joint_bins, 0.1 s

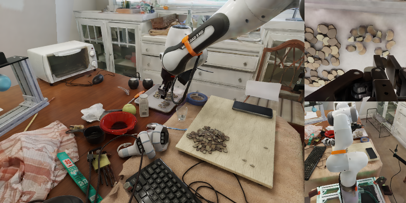R joints 1 46 -15 -88 13 147 -21, 751 -167 67, 23 -9 -97, -3 99 -10, 12. Camera 382 535 501, 46 -73 -51, -85 -53 0

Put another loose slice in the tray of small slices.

127 131 129 131 128 129 128 0
